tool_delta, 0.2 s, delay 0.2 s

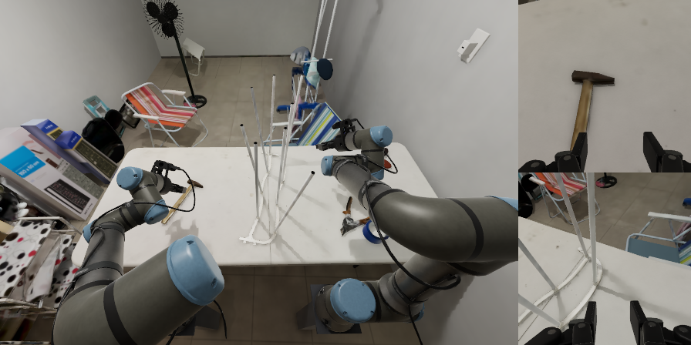R 292 699 728, -43 68 59, 86 11 50, 35. L -377 785 541, 14 87 48, 96 0 -28, 56. Camera 970, -1 78 63, 100 1 0

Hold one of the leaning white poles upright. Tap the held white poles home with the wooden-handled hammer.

R538483628519515491501 L462449580494504511500
